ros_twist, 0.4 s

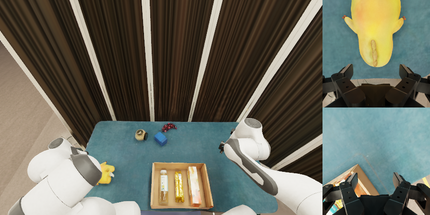R 364 -350 273, 0 0 -100, -47 -88 0, 66. L 273 582 139, 0 0 -100, -100 -1 0, 85. Camera -52 29 1120, 68 5 -73, 7 -100 0

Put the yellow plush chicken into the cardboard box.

right_twist: {linear: {x: 0.000, y: 0.000, z: 0.000}, angular: {x: 0.00, y: 0.00, z: 0.00}}
right_gripper: {position: 0.066}
left_twist: {linear: {x: -0.001, y: -0.007, z: -0.106}, angular: {x: 0.00, y: 0.00, z: 0.00}}
left_gripper: {position: 0.085}
